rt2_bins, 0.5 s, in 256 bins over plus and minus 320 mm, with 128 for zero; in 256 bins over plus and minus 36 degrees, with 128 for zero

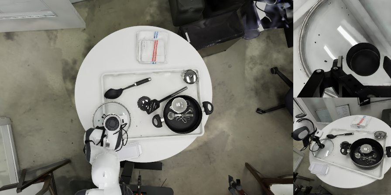R 541 91 77, -5 15 -99, 52 85 10, 67. Camera 650 -115 1526, 4 0 -100, 8 -100 0

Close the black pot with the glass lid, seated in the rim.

0 128 128 128 128 128 128 61
